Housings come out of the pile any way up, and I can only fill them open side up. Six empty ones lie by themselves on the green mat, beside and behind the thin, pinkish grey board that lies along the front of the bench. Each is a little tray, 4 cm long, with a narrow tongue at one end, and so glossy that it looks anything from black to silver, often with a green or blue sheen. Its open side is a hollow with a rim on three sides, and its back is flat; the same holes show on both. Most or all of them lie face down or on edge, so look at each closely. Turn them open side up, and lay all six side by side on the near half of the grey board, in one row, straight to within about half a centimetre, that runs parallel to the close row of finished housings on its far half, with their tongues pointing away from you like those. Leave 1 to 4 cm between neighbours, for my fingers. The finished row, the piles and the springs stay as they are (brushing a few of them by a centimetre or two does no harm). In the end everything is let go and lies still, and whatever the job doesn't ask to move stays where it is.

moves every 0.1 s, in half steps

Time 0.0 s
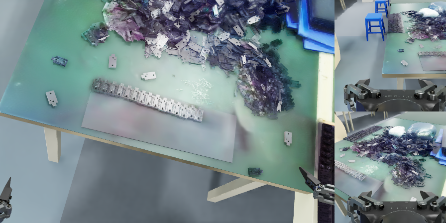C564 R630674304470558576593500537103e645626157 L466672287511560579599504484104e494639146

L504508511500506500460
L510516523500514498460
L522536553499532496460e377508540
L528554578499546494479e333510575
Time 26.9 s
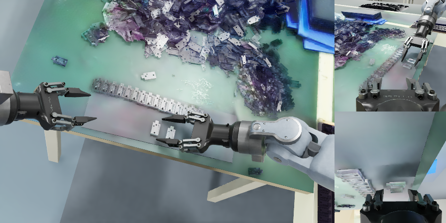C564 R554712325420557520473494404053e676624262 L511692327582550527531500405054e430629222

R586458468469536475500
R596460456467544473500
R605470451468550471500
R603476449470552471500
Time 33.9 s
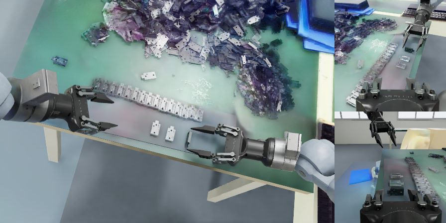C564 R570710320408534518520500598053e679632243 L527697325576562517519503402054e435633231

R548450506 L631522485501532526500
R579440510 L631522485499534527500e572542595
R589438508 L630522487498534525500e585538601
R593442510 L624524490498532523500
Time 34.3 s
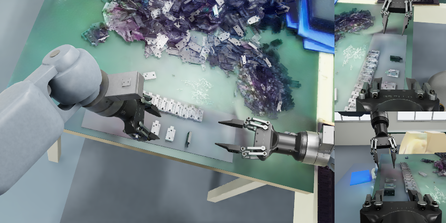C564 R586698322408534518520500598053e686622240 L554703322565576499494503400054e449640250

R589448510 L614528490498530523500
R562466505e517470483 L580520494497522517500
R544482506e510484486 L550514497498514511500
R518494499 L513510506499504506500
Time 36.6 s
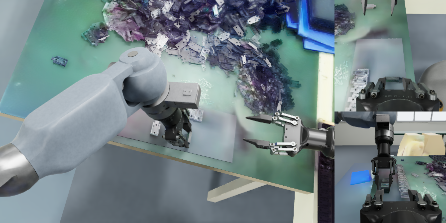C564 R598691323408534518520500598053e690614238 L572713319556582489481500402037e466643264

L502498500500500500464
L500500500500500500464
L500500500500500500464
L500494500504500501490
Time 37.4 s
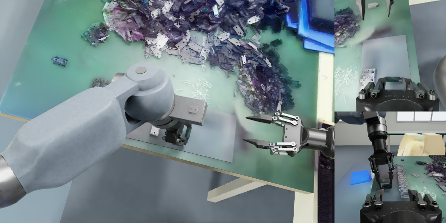C564 R598691323408534518520500598053e690614238 L571709322551586510477525406037e460642260

L512470490578534506490
L508474486583536509490e454500445
L509476482582536514490e462502446
L511480482578536518490
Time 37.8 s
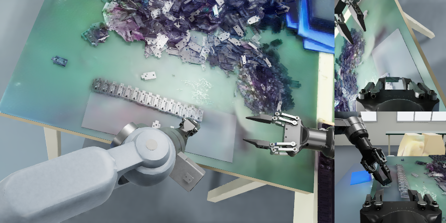C564 R598691323408534518520500598053e690614238 L571704323550572548453569445037e451642251

L506486487577536523490
L504490489576538525490
L501494492574538527490e483498475
L497496496572544530490e482494479
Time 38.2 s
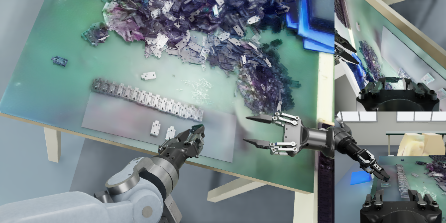C564 R598691323408534518520500598053e690614238 L573699323556547568432573506037e446639248

L495506493569548532490
L492510499563558531490
L492508503556566531490
L484510513548570532490
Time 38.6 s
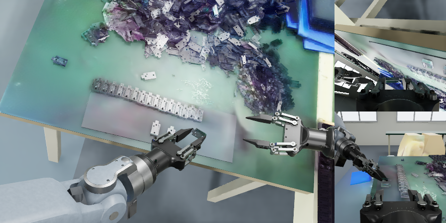C564 R598691323408534518520500598053e690614238 L574699320578531554437543565037e442632251

L486512513541574533490
L486514515537576534490e506452558
L487518517535578534490e525460569
L489528516532578529490
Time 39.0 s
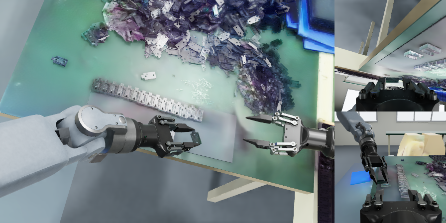C564 R598691323408534518520500598053e690614238 L574702319590541512481512598037e445622263

L488534523533578525490
L485550519521558525490
L485554521509536527490
L488540512503518518490
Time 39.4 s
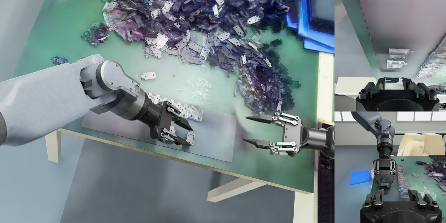C564 R598691323408534518520500598053e690614238 L573710321582555485519500598037e457619278

L494524509501506508490
L492516503
L498510500
L500506498
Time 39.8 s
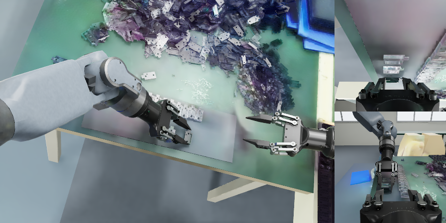C564 R598691323408534518520500598053e690614238 L572713322581557484520500598037e460619279

L498504498
hold
hold
R492502503507500495500 L498500500500500500518
R487506508514498489500 L498500500500500500518
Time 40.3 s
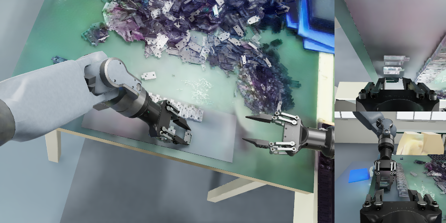C564 R598692324409536520520496598053e690614238 L572713322581557484520500598043e460619279

R466506516533492480500 L498500500500500500516
R452508529547488469500 L498500500500500500506
R437504532554484464500 L496496501
R431504533558480461500 L494492501
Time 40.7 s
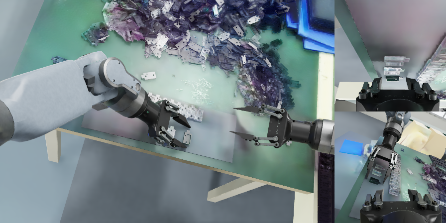C564 R590696330418551527505459591053e689615240 L572713321580557484520500598054e458618279

R427504533557476457500 L462476505
R427506533555474456500 L433460510
R423506536554468452500e465556533 L402454518
R423508536552466448500e457560542 L395452517
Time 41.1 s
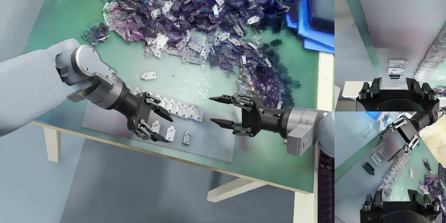C564 R578700338434566535467432566053e683623246 L556706323580557483520500598054e450613275

R420504543551462446500 L387454518
R422506542549458442500 L388456520
R420510541542454442500 L384460521
R420512541540452438500 L382462521
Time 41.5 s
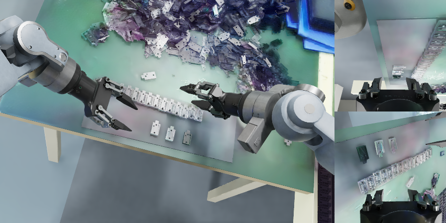C564 R564703347454578542423441525053e670632261 L532699325580557482521501598054e441607268

R425514546535452435500 L386464522e470488469
R425516544531450434500e390522603 L392466523e477492472
R433514545525450437500e385510596 L424476518
R438518540518454440500 L451486513
